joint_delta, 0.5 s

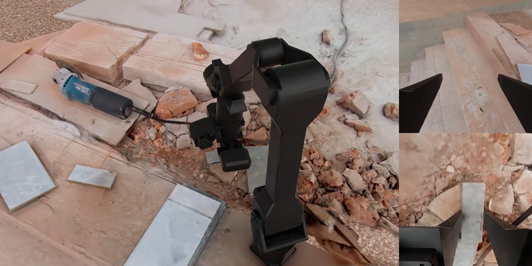R joints -26 100 48 -37 0 -84, 240 -420 -29, 1 0 -100, 85 -52 1, 28. L joints 1 70 75 -43 -1 0, 357 311 283, 78 2 -62, 2 -100 -1, 86. Camera -123 -7 696, 48 -43 -77, -67 -74 0

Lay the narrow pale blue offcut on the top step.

R547423583341497570472
